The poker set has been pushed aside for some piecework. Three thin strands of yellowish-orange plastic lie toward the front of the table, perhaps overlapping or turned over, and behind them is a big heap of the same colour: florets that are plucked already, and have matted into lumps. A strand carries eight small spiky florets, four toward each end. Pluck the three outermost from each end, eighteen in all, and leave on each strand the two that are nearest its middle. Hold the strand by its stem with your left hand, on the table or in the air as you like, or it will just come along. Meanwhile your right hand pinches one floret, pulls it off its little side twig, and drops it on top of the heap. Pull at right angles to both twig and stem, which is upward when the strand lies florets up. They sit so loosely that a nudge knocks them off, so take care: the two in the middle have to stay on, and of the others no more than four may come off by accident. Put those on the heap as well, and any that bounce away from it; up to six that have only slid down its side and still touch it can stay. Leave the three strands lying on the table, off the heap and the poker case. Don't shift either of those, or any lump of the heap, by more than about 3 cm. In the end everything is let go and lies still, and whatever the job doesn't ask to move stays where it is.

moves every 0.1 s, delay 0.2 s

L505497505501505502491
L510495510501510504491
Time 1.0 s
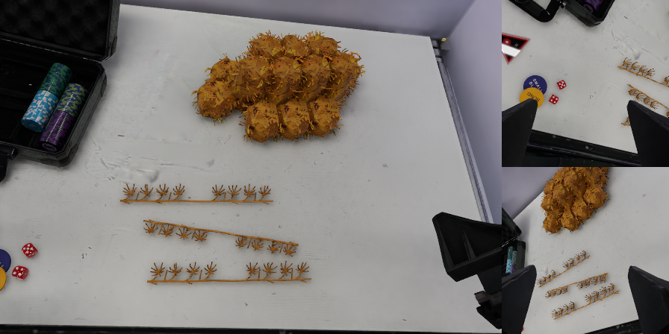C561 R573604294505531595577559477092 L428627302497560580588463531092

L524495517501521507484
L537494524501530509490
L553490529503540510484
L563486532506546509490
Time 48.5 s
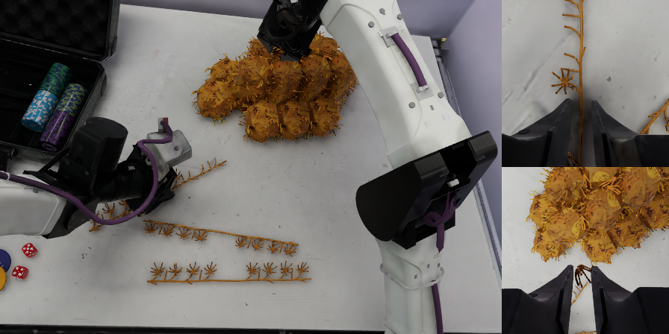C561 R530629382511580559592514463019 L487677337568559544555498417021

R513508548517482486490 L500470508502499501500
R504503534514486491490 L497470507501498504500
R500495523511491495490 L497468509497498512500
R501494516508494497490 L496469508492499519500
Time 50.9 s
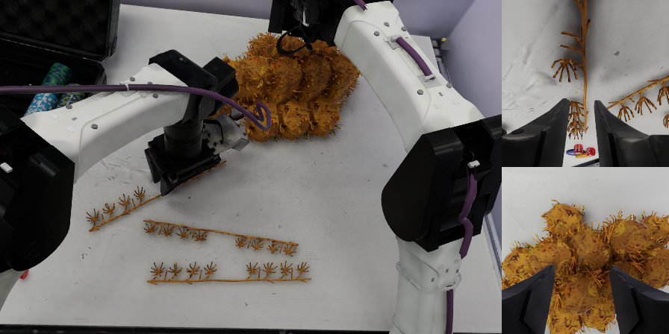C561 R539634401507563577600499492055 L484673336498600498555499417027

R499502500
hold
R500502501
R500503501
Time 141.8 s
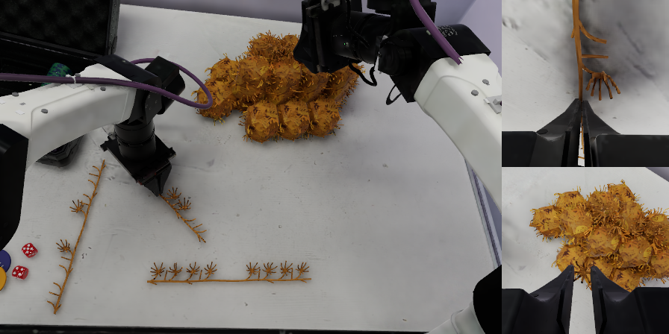C561 R537621378456556570584499554018 L480679337498600498572502569003

R527540553492501498490 L502499499
R517539532493500498490 L502499499
R509531519495499499490 L502499499
R503518506497498499539 L502499499
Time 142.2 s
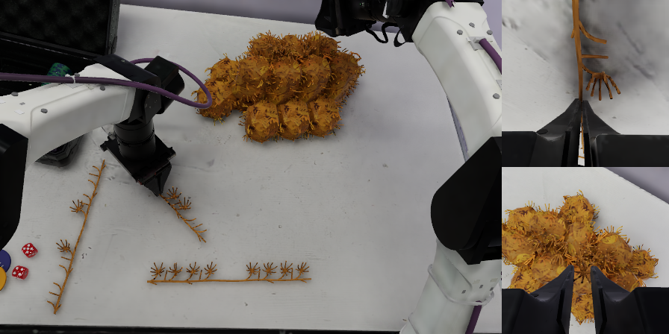C561 R549630400462562568587500549018 L480679337499600498572502569003

R500506501499497500539 L502499499
R501490498501497500533
R501477495503498500500
R504462487507498501500
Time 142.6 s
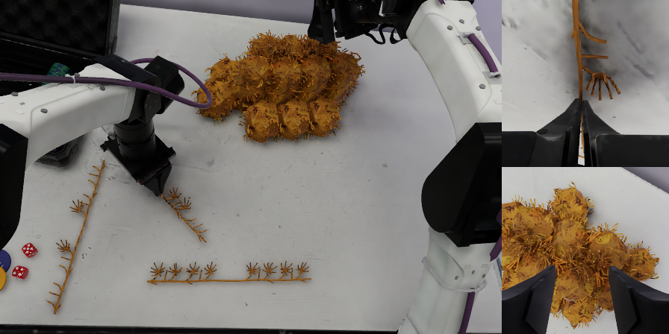C561 R549633400462565566587501549055 L480678337499600498572502569003

R506451480511499502500
R495464466511498503500
R483481458512496503500
R471503453511495504500
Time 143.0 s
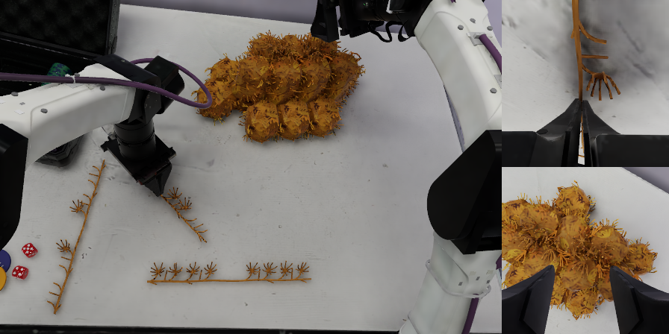C561 R550626394462563568587500549055 L480678336499600498572502569003

R464518452510494505500
R457525448509494506500
R457524445510496506500
R454520446512497507500
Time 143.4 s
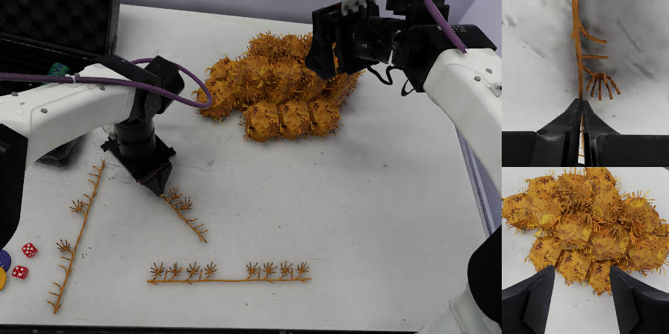C561 R543633374457561567584500554055 L480678336500600498572502569003

R450517448513498507500
R443516453513498508500
R440518456512499509500
R435519459512499509500
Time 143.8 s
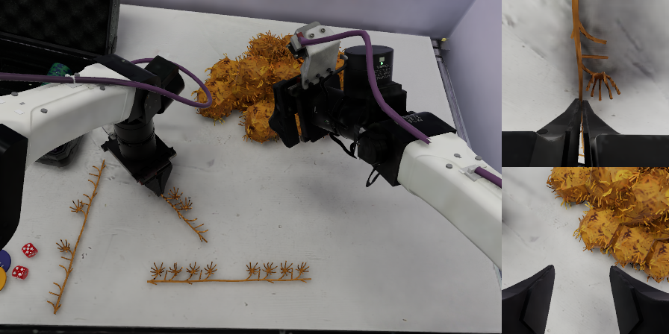C561 R528643352450556566580500560055 L480678336500600498572502569003

R433520460512499510500
R435522465511498510500
R438526470509498510500
R455536481506499507500
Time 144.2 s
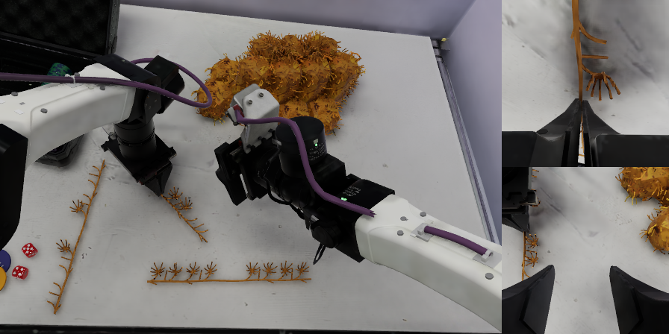C561 R509651337442550564574500567055 L480678336500600498572502569003

R469540487504500505500
R484534499504502504500
R490527506504503504500
R493519507503503504500
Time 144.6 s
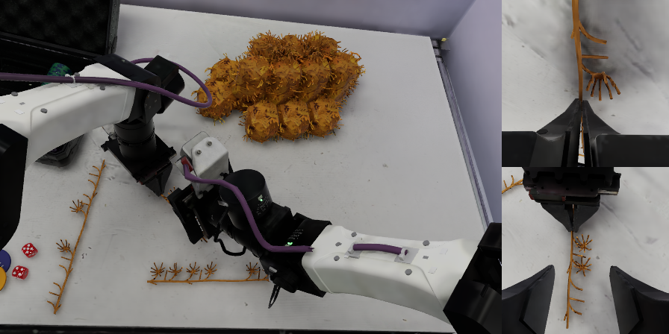C561 R495664327437548561569499572055 L480678337500600498572502569003

R495516505502503503500
R498510502502502503500
R499506501502502502500
R500505500
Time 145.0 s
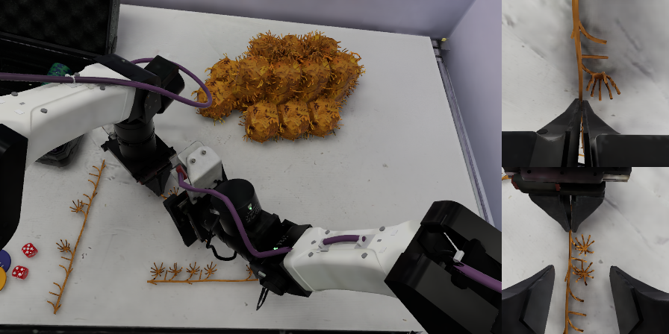C561 R493671329438546563571499571055 L480678337500600498572502569003

R500505499
R500506498
R501507498
R501507498
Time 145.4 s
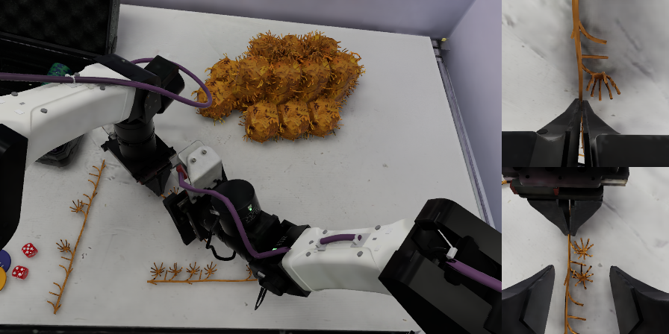C561 R492670330438545564571499570055 L480678337500600498572502569003

R502505499
hold
hold
hold
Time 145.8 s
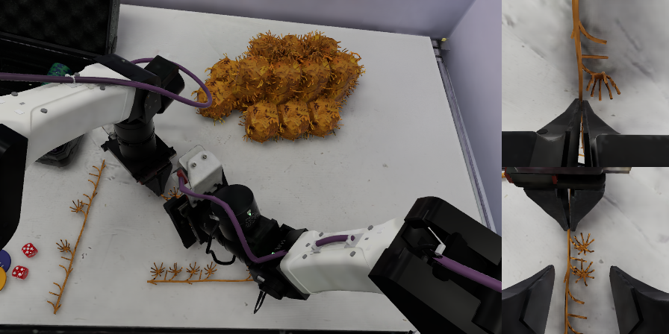C561 R493672329438545565572499570055 L480678337500600498572502569003

hold
hold
hold
R500501500499500500485
R501502501499499500485
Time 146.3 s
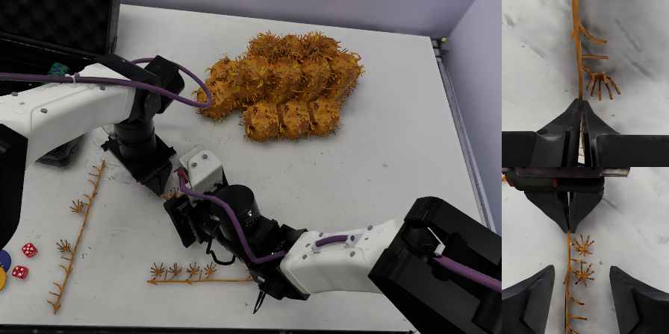C561 R493672329438544565572499569055 L480678337500600498572502569003

R501502501499499500460
R501502500499499500468
R501502500500500500476
R501502500500500500493
